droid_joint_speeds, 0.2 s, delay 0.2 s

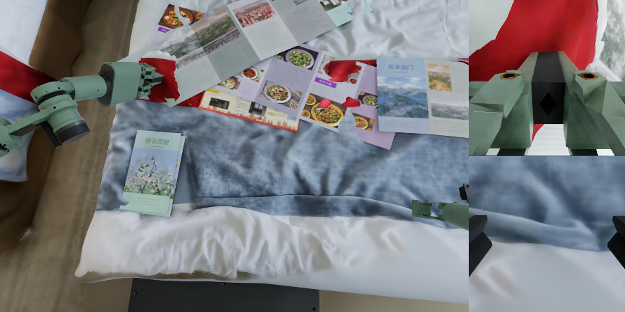R joints 115 -71 -66 -118 26 134 7, 399 -460 82, 25 -1 -97, -2 -100 1, 75. L joints 35 69 -28 -69 -38 48 -129, 726 219 17, 57 -28 -77, 70 -33 63, 0. Camera 302 -70 734, 27 7 -96, 7 -100 -6

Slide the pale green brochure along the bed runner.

[0.00, 0.00, 0.00, 0.00, 0.00, 0.00, 0.00, 0.00, 0.02, -0.04, -0.01, -0.02, -0.02, -0.02, 0.03, 1.00]
